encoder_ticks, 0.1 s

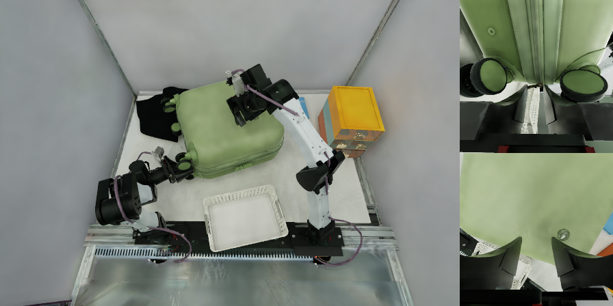R joints 36 118 140 -74 -3 -3, 372 -21 289, 46 42 -78, 66 -75 -1, 56. L joints 18 86 9 58 74 -66, 239 198 116, 54 -84 -8, -3 -12 99, 30. Camera -161 2 956, 49 3 -87, 1 -100 -3
2455,3386,3646,1203,2014,2011,56,2248,3029,2152,2707,2891,1301,30

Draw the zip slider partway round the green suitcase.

2477,3283,3480,1307,2025,2157,48,2293,3002,2170,2592,2939,1369,29
